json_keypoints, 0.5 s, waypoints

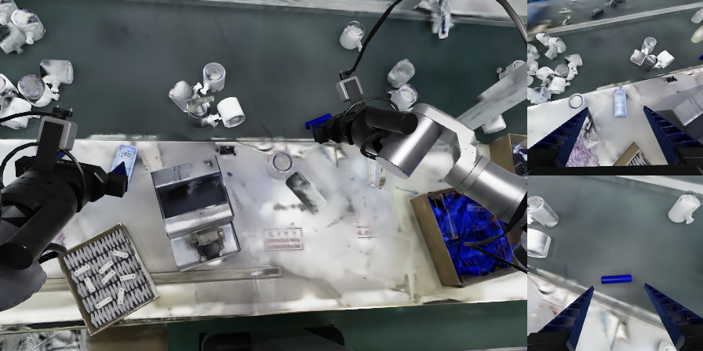R 520 -87 41, 57 23 -79, 39 -92 1, 95. L 379 411 152, 68 -15 -72, -21 -98 0, 103. Camera 144 212 824, 28 -16 -95, -5 -99 15
{"right": {"points": [451.9, -114.5, 135.4, 498.2, -33.5, 40.4, 542.6, -139.6, 41.3]}, "left": {"points": [297.1, 428.5, 238.3, 365.7, 350.7, 152.2, 392.1, 470.7, 152.5]}}

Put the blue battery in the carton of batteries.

{"right": {"points": [464.6, -104.3, 131.5, 507.5, -21.1, 36.7, 555.6, -126.2, 36.7]}, "left": {"points": [297.2, 428.6, 238.2, 366.2, 350.6, 152.5, 392.4, 470.8, 152.5]}}
